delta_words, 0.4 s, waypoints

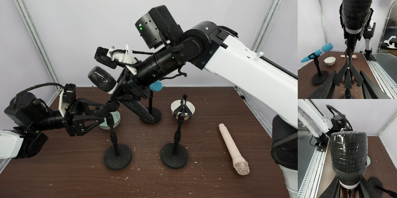R -86 250 333, -79 61 6, 2 -7 100, 35. L -145 332 336, 99 -8 11, 11 -2 -99, 55. Camera 581, 0 63 77, 100 0 0

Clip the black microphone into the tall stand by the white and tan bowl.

R left 5 up 14 away 8 tipaway 1 tipleft 4 close 35 L left 7 down 5 near 3 tipaway 0 close 24
